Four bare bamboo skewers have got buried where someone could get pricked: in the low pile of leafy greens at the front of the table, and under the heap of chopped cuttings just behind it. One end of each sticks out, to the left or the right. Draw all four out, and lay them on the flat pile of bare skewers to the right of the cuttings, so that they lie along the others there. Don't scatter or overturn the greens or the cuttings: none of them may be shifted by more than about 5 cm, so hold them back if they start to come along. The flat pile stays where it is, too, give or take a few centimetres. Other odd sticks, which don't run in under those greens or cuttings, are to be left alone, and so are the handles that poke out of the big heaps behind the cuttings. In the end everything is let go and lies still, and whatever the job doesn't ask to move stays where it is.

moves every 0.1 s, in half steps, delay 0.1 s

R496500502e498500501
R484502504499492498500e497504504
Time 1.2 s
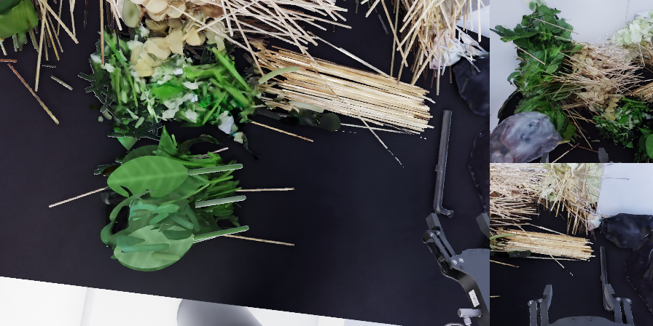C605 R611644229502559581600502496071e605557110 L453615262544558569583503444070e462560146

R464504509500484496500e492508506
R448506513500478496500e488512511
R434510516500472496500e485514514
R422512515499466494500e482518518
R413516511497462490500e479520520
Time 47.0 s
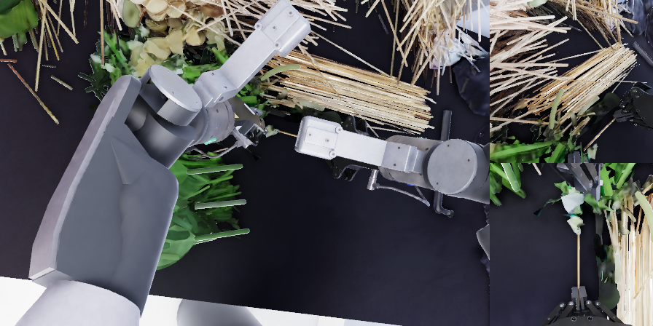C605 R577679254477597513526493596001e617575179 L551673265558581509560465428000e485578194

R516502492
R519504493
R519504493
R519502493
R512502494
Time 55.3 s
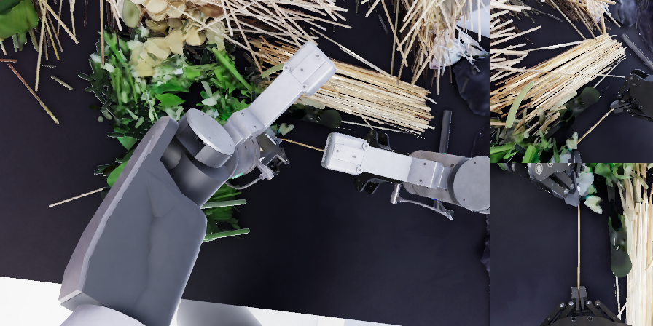C605 R586680249478597513526493596001e622575174 L559677255558581509560465428000e485578191

hold
hold
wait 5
R500500496
R499500489
R499502480
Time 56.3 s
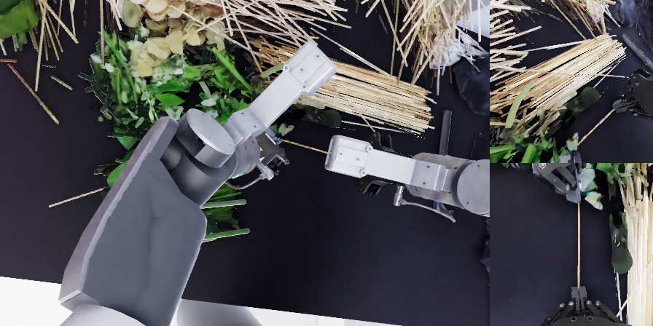C605 R587680248478597513526493596001e624575173 L559677255558581509560465428000e485578191

R501502475
R524502472504502498500
R544500473
R552502475504500498500
R545502486
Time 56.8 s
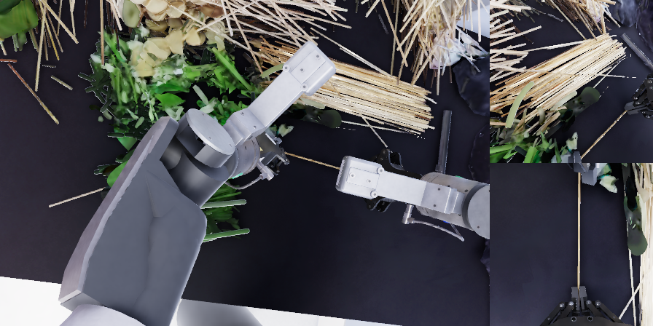C605 R592680242478596515527491596001e627574167 L559677255558581509560465428000e485578191

R537502488504500498500
R529500492
R522500491
R516500496
R512500498
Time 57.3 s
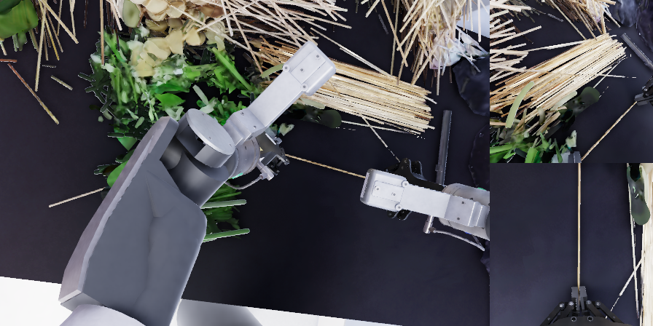C605 R600680240479596517526489596001e631572163 L559677255558581509560465428000e485578191

R512500498
R514500497502500499500
R512500498
R512502496
R512500496
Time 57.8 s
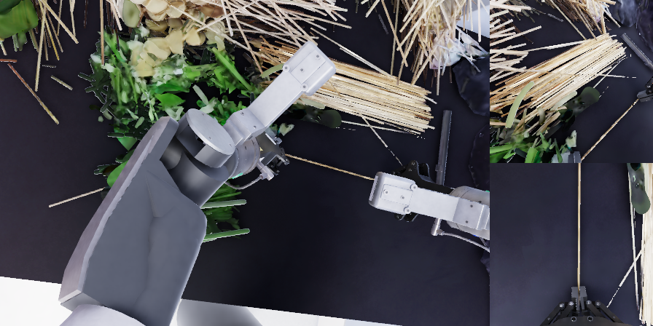C605 R602680239479596517526489596001e633571162 L559677255558581509560465428000e485578191

R508500498
hold
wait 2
L498500501
L495500503
L486500507
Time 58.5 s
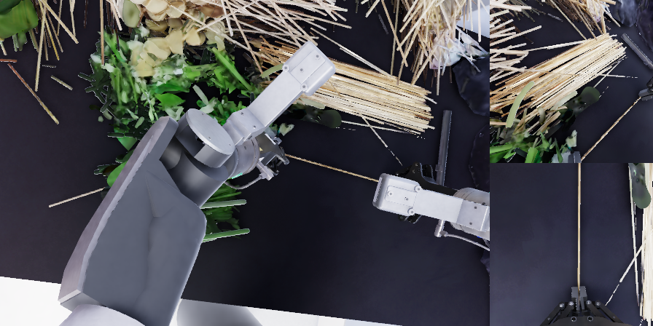C605 R604680238479596517526489596001e633571162 L559677255558581509560465428000e485578191

L479498511
L477494512
L480490513501500502500
L487470505
L488450499
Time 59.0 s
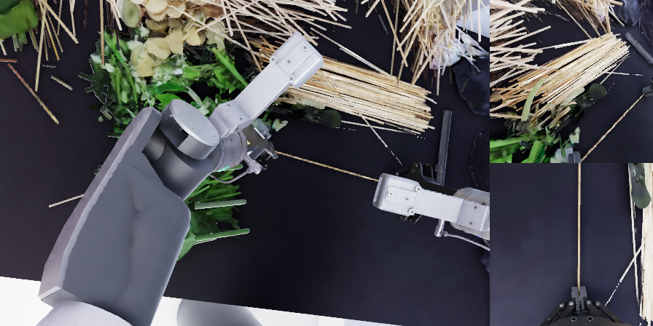C605 R604680238479596517526489596001e634571162 L554675257557582509560466427000e481577191

R499492503 L477428499503504501500
R500484504496498502500 L461418498505506504500
R504466507491494505500 L437424496506510508500
R508452516487492505500 L426434491507512510500
R513454534493494504500 L407460481511516512518
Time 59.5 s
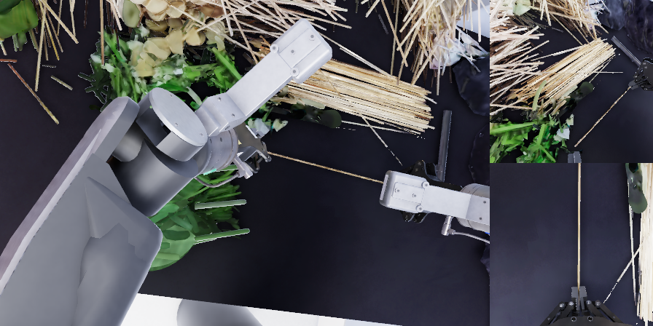C605 R603675238476596511524494597001e635570164 L545657256554584508557471423000e468574186

R515462546496496502500 L401480470512520514518
R519480553502498499500 L391498459509520518515
R521490566510500497500 L391502459511522517500
R521496566512500496500 L390504458511522517500
R521498566512500496500 L389504456510522520500
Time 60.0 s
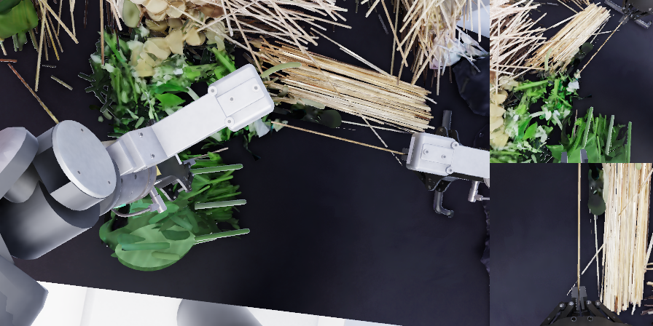C605 R607669251476596512522493597001e636569172 L519654249544589509544487411018e448563181

R521500566512502496500 L391508455509520518500
R520500564511502494500 L394510456510520515500
R515512551509502495500 L404524457506514512500
R509524538506500499500 L412534460505510509500
R506534515 L434538469501504506500
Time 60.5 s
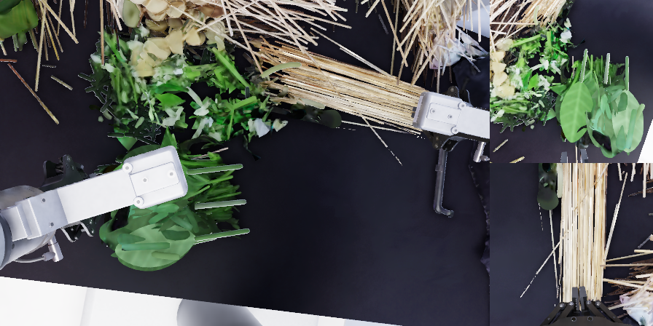C605 R612671266479595522522483596001e632569181 L494657240535593511530500405018e435549176

R504536507 L452536477e503500485
R500528500 L476522488e507506487
R500516500 L486512491
R502506499 L495504498
R502502499 L499502498
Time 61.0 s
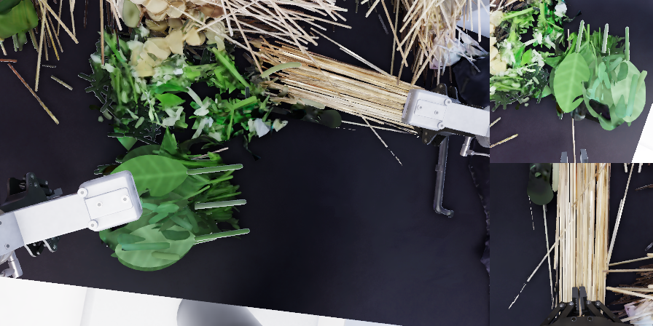C605 R612677268479595522522483596001e629569186 L485663236532594510529500404018e434548174

hold
hold
R500502500501500497510
R500502500501500497510
R497500499500500500508
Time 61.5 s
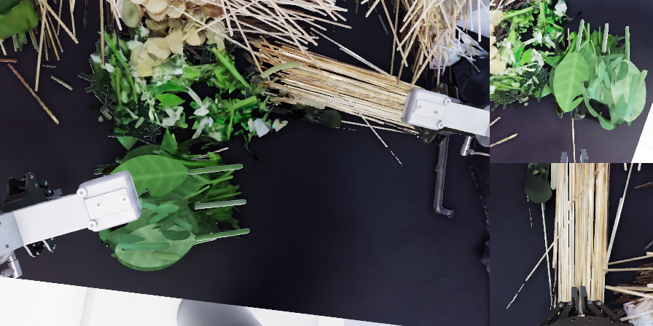C605 R612677268480595522522482596006e629569186 L485663236532594510529500404018e434548174

hold
hold
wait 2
R502490499
R502478499
R493460499501498502500
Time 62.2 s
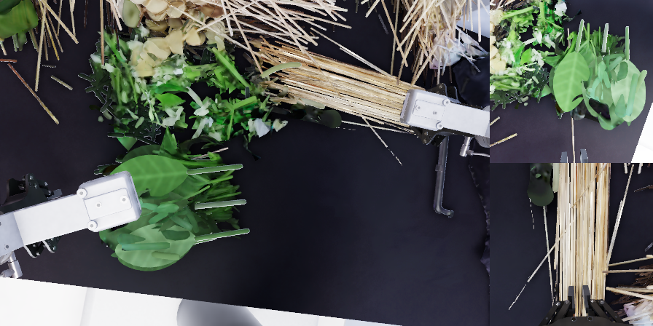C605 R612676268479595522522483596010e629569185 L485663236532594510529500404018e434548174

R484448495500498504500
R454456490501494511495
R430468482499488516495
R406480474499486521495
R397484474500484522500
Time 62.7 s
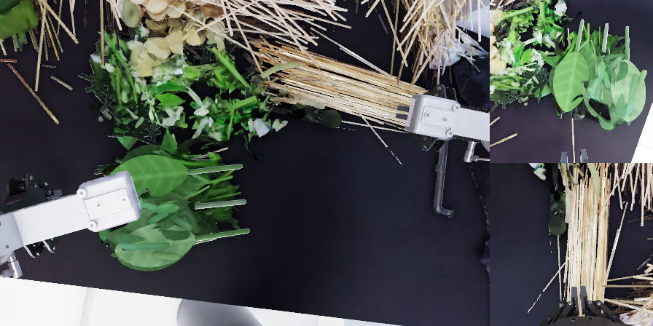C605 R601666265470593520518485597001e632570180 L485663236532594510529500404018e434548174

R388488470499484525500
R389488472499484525500
R391488471497484524500
R391488471497484524500e458516501
R391488473499484523500e454516501
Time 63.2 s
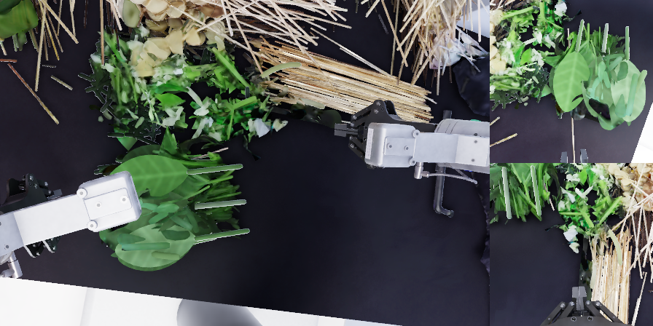C605 R573662258448584513506488599000e626573179 L485663236532594510529500404018e434548174

R389488472499484525500
R390488474499484525500
R391488471499484523500
R392492475498488519500
R392500475499490516500
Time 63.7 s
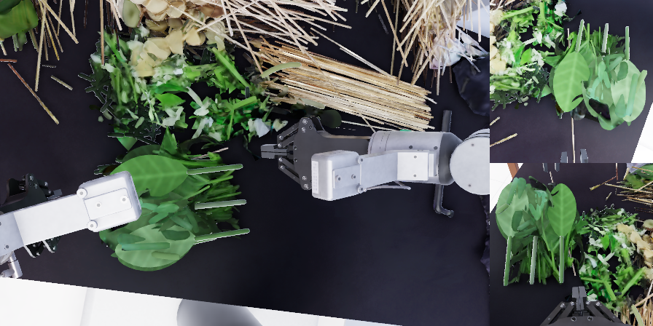C605 R545659250430571504495489599000e615575180 L485663236532594510529500404018e434548174

R397510474498492510500
R407518476
R428514483
R445512485
R470510491
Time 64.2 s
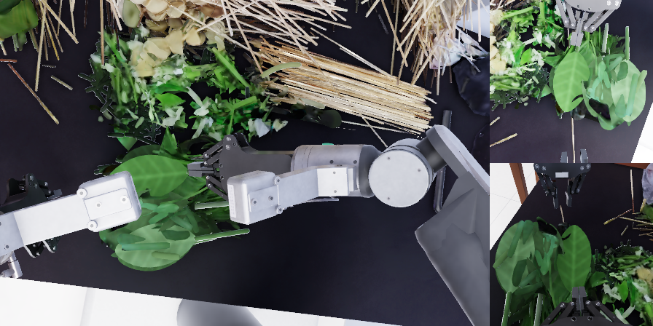C605 R523662245426567500491490599000e604576183 L485663236532594510529500404018e434548174

R483504493
R495502498
Re507498505
Re508498507
R505504502
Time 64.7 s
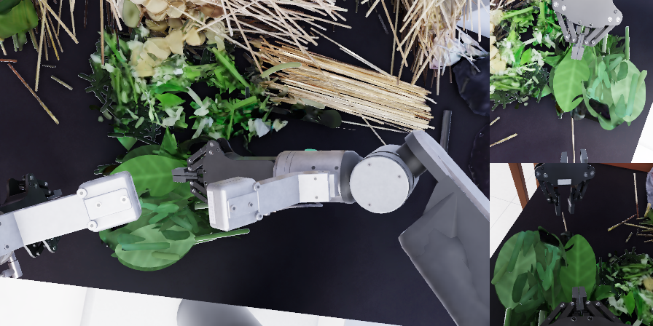C605 R519662244425566500491490599000e602576184 L485663236532594510529500404018e434548174

R505502504
R504502503
hold
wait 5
R500502500
R500506500
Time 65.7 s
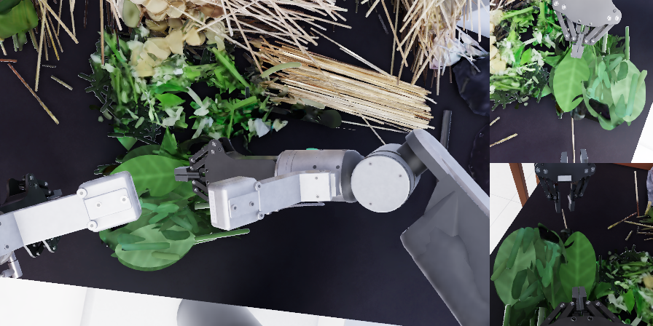C605 R520663244426567500491490599000e602576184 L485663236532594510529500404018e434548174

R498508501
R496508500
R496508500
R497508499
R499508498e507494514
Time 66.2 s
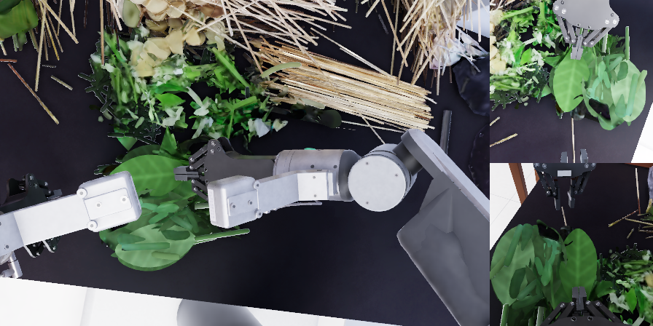C605 R520665244425567500491490599000e601576186 L485663236532594510529500404018e434548174

R500500500
R500500500500500500500
hold
hold
hold
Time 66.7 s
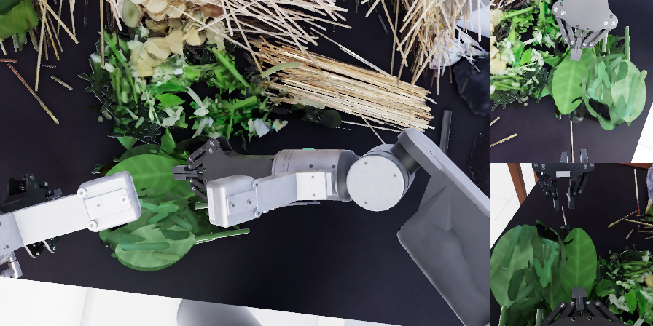C605 R519665244425566501492490599000e602575187 L485663236532594510529500404018e434548174

hold
L503504501
L506506503
L509506504
L509506504
L508508503
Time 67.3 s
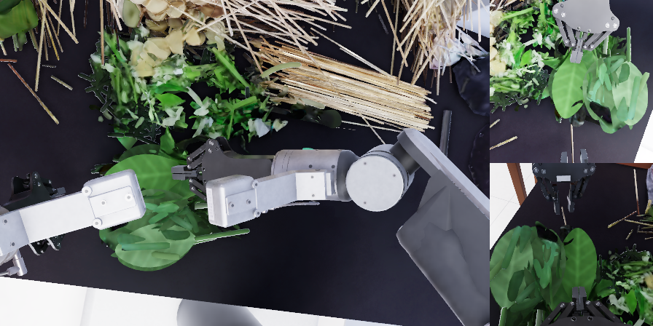C605 R519665244425566501492490599000e602575187 L486664236532594510529501404018e435549174

L508508503
L505506502
L506506503
L506508503
L508508503
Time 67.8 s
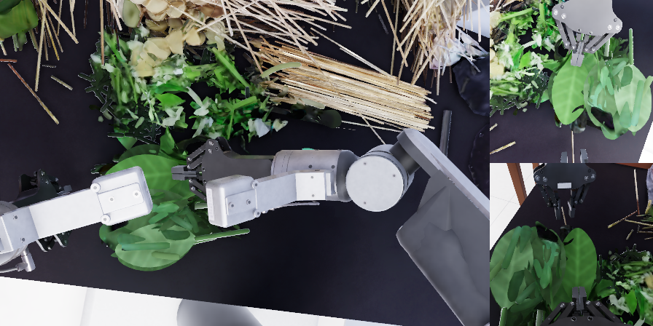C605 R519665244425566501492490599000e602575187 L488665237532594510529501404018e437551174

L505506502
L506506503
L506506503
L508508503
L505506502
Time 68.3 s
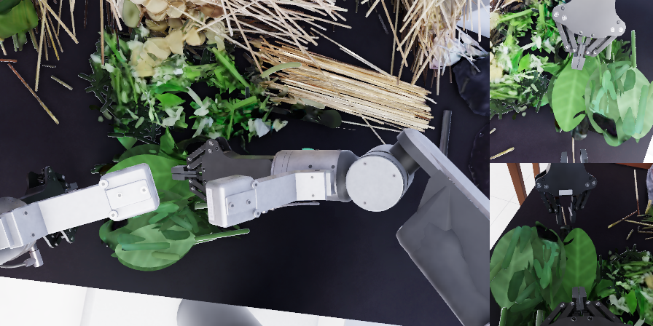C605 R519665244425566501492490599000e602575187 L490667237532594510529501404018e438553175

L504508503
L501510502
L502510499
L502506499
L501508502
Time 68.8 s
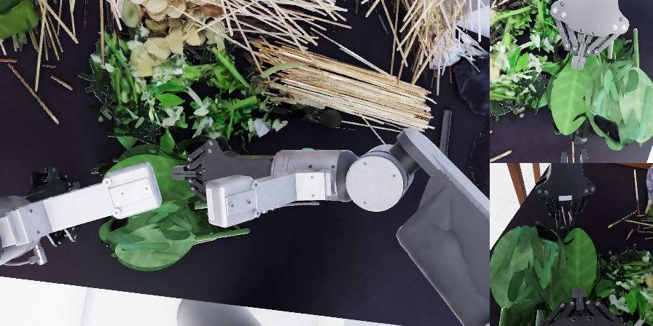C605 R519665244425566501492490599000e602575187 L490669237532594510529500404018e439554175

L502510504
L501510502
L501506502500500500495
L501506502500500500495
L501504502500500500494
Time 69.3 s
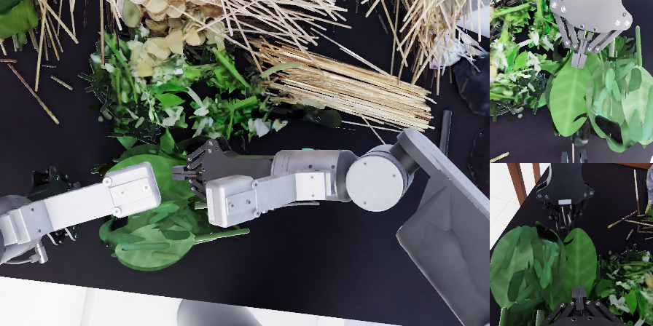C605 R519665244425566501492490599000e602575187 L490671237532594510529500404016e440555176

L501502502500500500495
L501500502502500499495
L501500502502500499495
L501500497500500500495
L499500498500500500495
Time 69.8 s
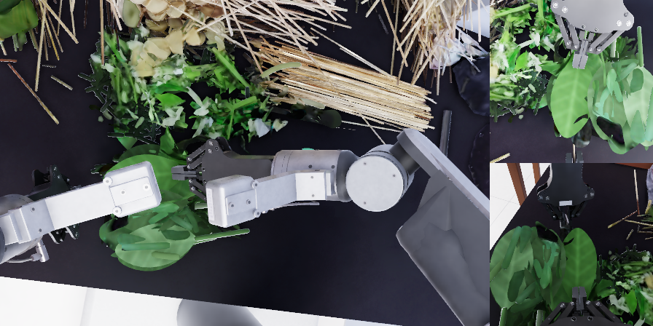C605 R519665244425566501492490599000e602575187 L490671238532594511529501404003e440556176

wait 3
L500500500500500500507
L487500496
L477498494
L470498493
L479500495
